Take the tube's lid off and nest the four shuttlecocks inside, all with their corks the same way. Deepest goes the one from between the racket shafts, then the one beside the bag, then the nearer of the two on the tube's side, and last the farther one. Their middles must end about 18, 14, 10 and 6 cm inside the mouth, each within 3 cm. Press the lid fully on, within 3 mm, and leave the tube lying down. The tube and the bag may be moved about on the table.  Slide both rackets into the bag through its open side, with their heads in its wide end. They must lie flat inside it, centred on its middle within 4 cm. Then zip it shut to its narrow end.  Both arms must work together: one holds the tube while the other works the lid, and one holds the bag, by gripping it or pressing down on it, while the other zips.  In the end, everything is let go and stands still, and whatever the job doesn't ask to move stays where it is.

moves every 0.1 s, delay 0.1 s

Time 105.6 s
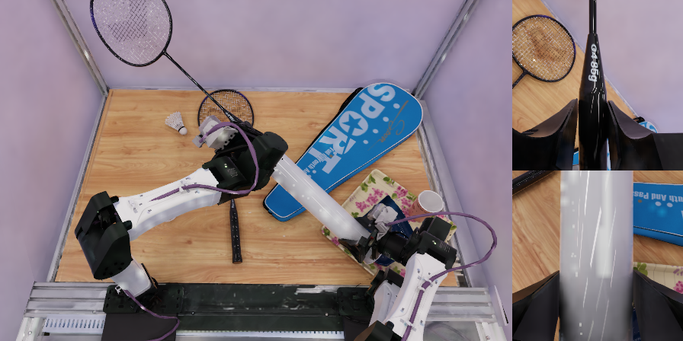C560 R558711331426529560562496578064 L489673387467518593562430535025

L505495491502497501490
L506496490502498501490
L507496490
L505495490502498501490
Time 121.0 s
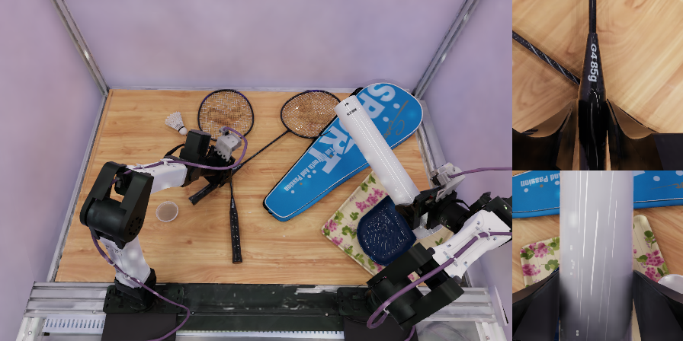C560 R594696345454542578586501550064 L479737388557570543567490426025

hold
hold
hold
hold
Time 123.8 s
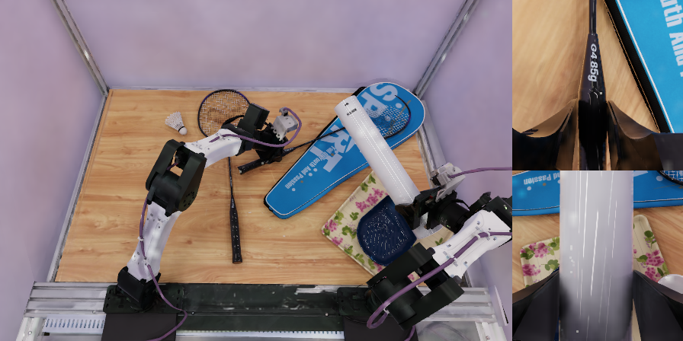C560 R594696345454542578586501550064 L521738407569567527543491410025

L511504499
L511504499
L510505500
L510507500
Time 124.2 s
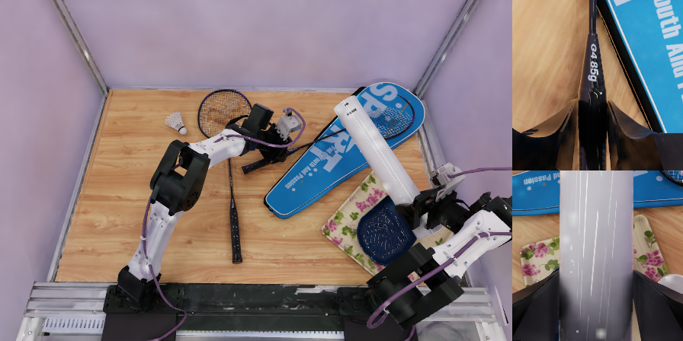C560 R594696345454542578586501550064 L523739408570566527543491410025

L510508500
L507506499
L505504499
L503501499
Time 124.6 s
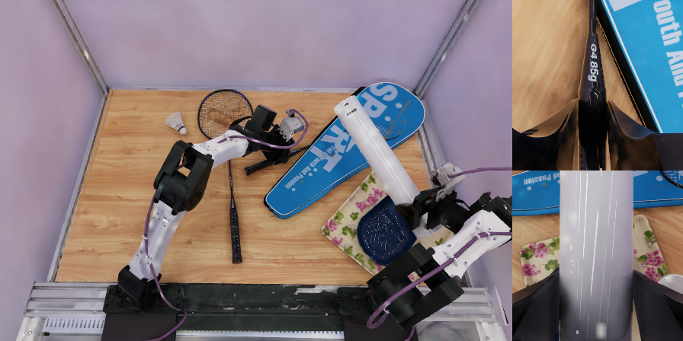C560 R594696345454542578586501550064 L525741407570567526543490410025

L503501500
L503501500500497500514
L503501500501497500512
L503501500501498500511
hold
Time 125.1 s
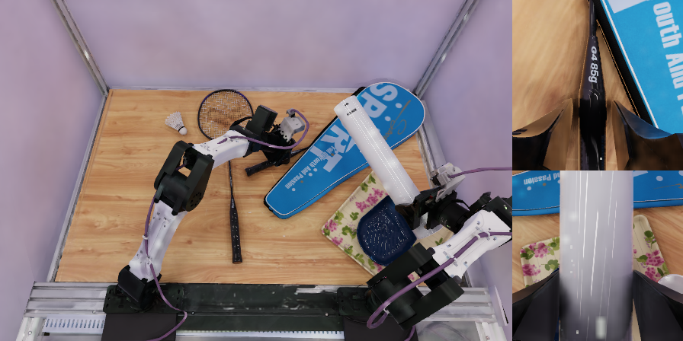C560 R594696345454542578586501550064 L526740408570566527544490411037

L499502499
L497503499
L497503499
L497503498
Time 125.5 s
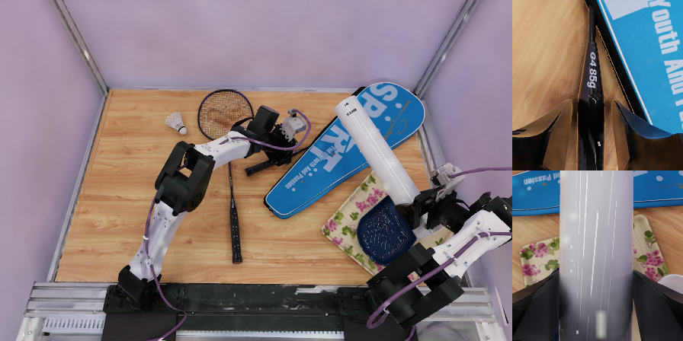C560 R594696345454542578586501550064 L527740408570566528545491411037

L497503498
L497503497
L497503497
L497503498
L498501499
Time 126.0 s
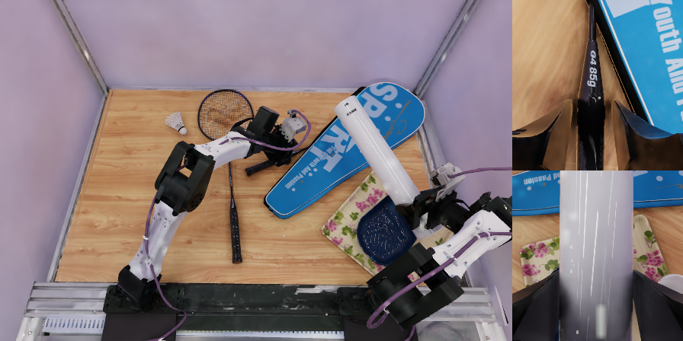C560 R594696345454542578586501550064 L526741407569567528545491411037

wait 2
L498485500
L497470500499499501500
L497455500
L498454500
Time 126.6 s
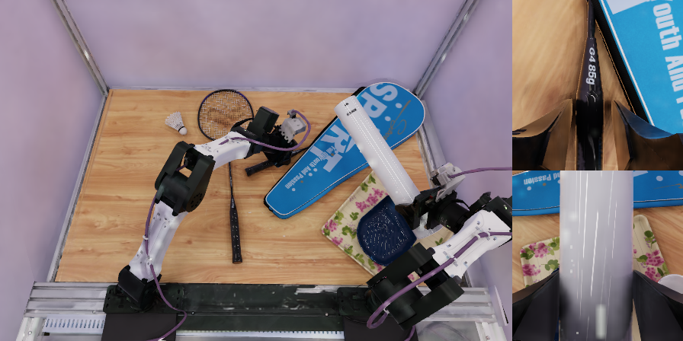C560 R594696345454542578586501550064 L526741407568568527545490411037

L488448508499495500512
L477448512498490500512
L470452514496487501509
L460458519495484502513
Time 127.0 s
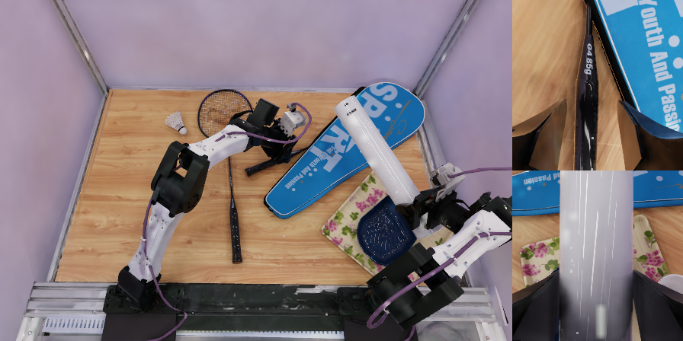C560 R594696345454542578586501550064 L523733406566570526548488413048

L455462521494482503512
L457468518494483503509
L457470516493482503512
L456469515493481503512
